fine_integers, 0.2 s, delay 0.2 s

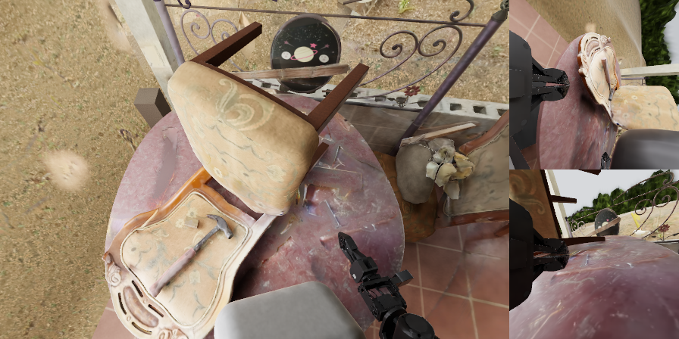R 362 -246 60, 89 30 -35, -39 7 -92, 0. L -93 219 105, 90 11 -43, 13 -99 0, 0. Camera 158 11 960, 47 7 -88, 3 -100 -6
36180,-24587,5985,-15044,13135,-6924,0,-9349,21944,10540,-25954,-1626,-16379,0

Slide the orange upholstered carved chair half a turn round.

34494,-25209,5864,-14995,13334,-7025,0,-9998,21632,9430,-25942,-1675,-16364,0
